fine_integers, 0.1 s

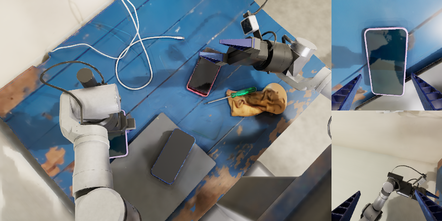R 403 -153 256, 67 64 38, 36 18 -92, 102. L 465 190 52, -1 4 -100, -61 -80 -2, 96. Camera 249 159 907, 17 -16 -97, -69 -72 0
40262,-15283,25632,-11458,4088,-8102,10247,46479,19018,5184,-29498,9942,391,9551

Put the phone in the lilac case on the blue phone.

40263,-15278,25635,-11457,4101,-8104,10336,46419,19083,4888,-29521,9909,400,9604
